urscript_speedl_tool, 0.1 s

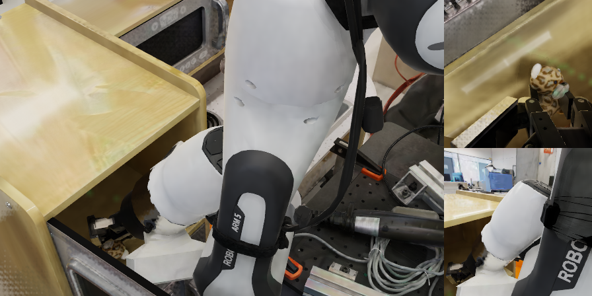R -170 699 495, -54 80 24, -80 -41 -43, 29. Camera 991, 0 71 70, 100 0 0

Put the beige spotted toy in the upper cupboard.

speedl(in_tool([0.004, 0.002, -0.002, 0.05, -0.01, 0.02]), a=5)
rq_move(92)
